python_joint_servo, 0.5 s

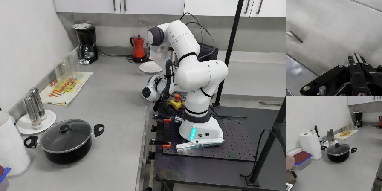R joints -59 58 -5 -114 -115 133 133, 129 -543 -90, -42 -68 -60, 85 -6 -52, 1. Camera 181 862 844, 8 -84 -54, -100 -9 0
arm.servo_j([-1.025, 1.005, -0.080, -1.982, -2.010, 2.327, 2.315])
arm.gripper.move(0.001)

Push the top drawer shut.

arm.servo_j([-1.024, 1.002, -0.079, -1.982, -2.011, 2.329, 2.309])
arm.gripper.move(0.000)
